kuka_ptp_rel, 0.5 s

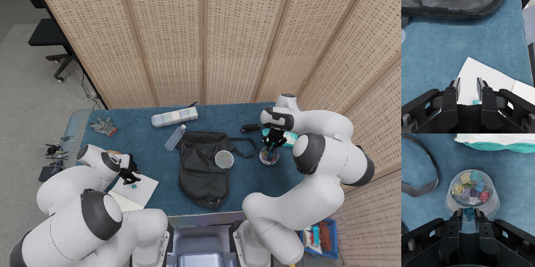R joints -57 23 41 -124 -20 115 -42, 429 -398 100, -40 5 -91, -10 -99 -1, 19. L joints 7 -22 25 -169 -19 136 88, 267 324 123, 2 -43 -90, -100 -4 0, 28. Camera -96 2 1160, 51 0 -86, 0 -100 0

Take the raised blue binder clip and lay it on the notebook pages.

R: PTP_REL {A1 -0.28, A2 -3.66, A3 2.39, A4 -1.60, A5 10.66, A6 -1.84, A7 8.98}
R: GRIP(8.7)
L: PTP_REL {A1 -7.92, A2 -0.20, A3 -1.25, A4 -0.02, A5 -10.53, A6 -0.66, A7 -0.39}
L: GRIP(27.7)
